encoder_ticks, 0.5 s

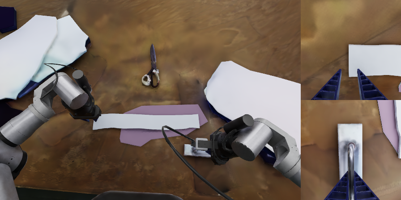R joints -36 -84 38 -120 -87 71 -135, 296 -271 46, 1 26 -97, 100 -3 0, 10. L joints -60 55 -46 -86 73 94 46, 410 240 37, 0 0 -100, 6 -100 0, 31. Camera 165 -38 840, 41 2 -91, 4 -100 0
1639,1089,2483,684,1056,2850,511,10,1366,2670,1525,1069,2876,3112,2571,31

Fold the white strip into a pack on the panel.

1639,1089,2483,684,1056,2850,511,0,1347,2665,1474,1092,2886,3071,2572,31
